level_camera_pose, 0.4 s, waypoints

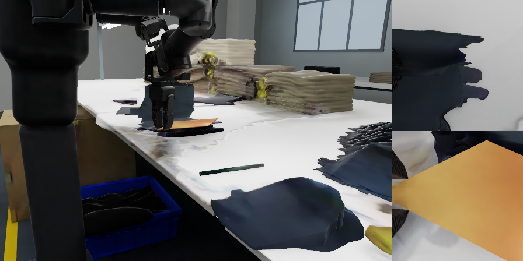R -115 243 1051, 1 100 2, 71 0 -71, 35. L -101 103 1339, 30 94 17, 49 0 -87, 9. Camera 300, 0 24 97, 100 -1 0
R471561513501600502571500429035 L475526585530594517549500413009

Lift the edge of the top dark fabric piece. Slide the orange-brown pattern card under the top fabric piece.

R455561528500600500591500459000 L475526585530594517549500413000
